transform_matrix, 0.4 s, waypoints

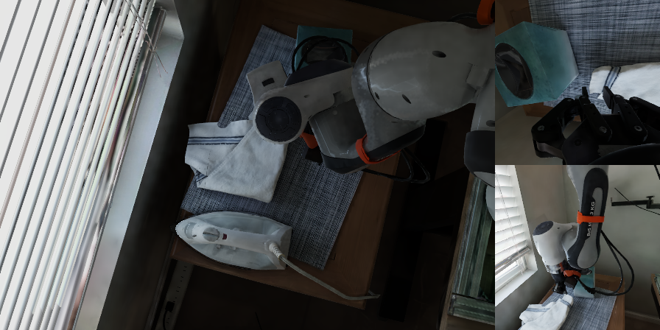R 479 -86 100, -1 -29 -96, 16 94 -29, 31. Camera 477 226 1343, 4 -14 -99, -97 -23 0
matrix: -0.987 0.161 -0.006 0.479 0.156 0.943 -0.295 -0.086 -0.042 -0.292 -0.955 0.100; gripper: 0.031

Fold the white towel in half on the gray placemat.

matrix: -0.983 0.185 0.007 0.484 0.174 0.936 -0.308 -0.103 -0.063 -0.301 -0.952 0.058; gripper: 0.032
